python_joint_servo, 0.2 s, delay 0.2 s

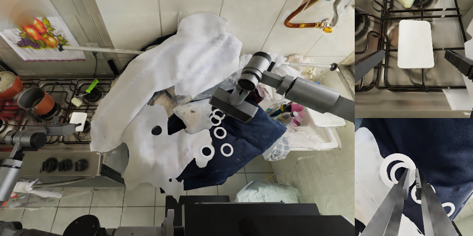R joints 30 111 -32 -44 129 82 88, 442 -49 232, 19 -6 -98, -53 -85 -6, 8. L joints 36 11 -35 -83 -81 54 -3, 466 718 100, 57 2 -82, 0 -100 -3, 92. Camera 83 159 893, 47 0 -88, 0 -100 0
right.servo_j([0.520, 1.946, -0.550, -0.761, 2.246, 1.423, 1.544])
right.gripper.move(0.008)
left.servo_j([0.625, 0.193, -0.617, -1.457, -1.408, 0.947, -0.044])
left.gripper.move(0.092)

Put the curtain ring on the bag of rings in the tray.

right.servo_j([0.779, 1.631, -0.569, -1.007, 2.316, 1.620, 1.431])
right.gripper.move(0.003)
